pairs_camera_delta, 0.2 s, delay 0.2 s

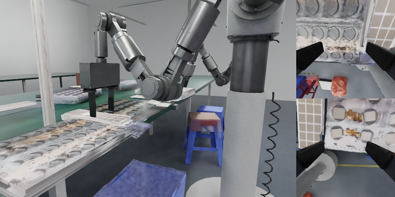R 267 -92 1426, -26 92 29, 43 -16 89, 94. L -168 44 702, -1 99 17, 44 -15 89, 94. Camera 266, -1 -98 -18

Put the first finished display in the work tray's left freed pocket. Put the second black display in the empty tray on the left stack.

R: position x=-5 y=-1 z=+0 rotation rx=+0.6 ry=+6.1 rz=+1.8 grip=-5 | L: position x=+9 y=-4 z=+41 rotation rx=+0.2 ry=-6.7 rz=-1.3 grip=-6
